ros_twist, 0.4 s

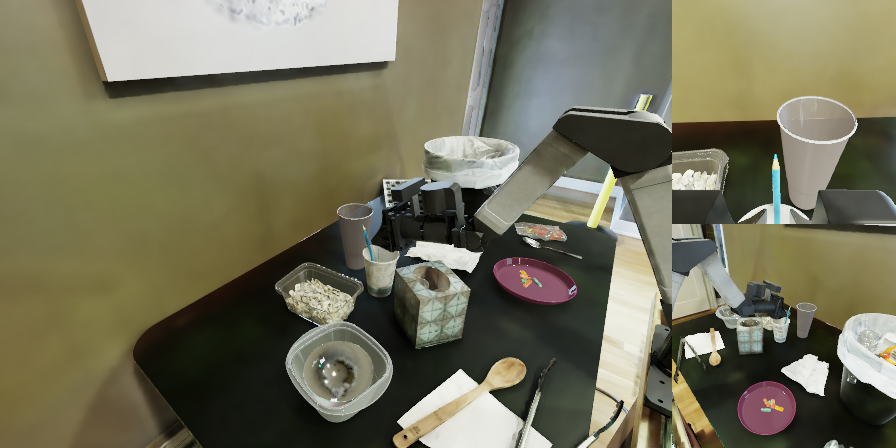R 544 49 143, 97 1 -25, 1 -100 0, 19. Camera 138 604 546, 62 -63 -46, -72 -69 -3

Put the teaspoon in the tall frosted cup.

twist: {linear: {x: -0.084, y: -0.005, z: 0.070}, angular: {x: 0.04, y: 0.05, z: -0.03}}
gripper: {position: 0.020}
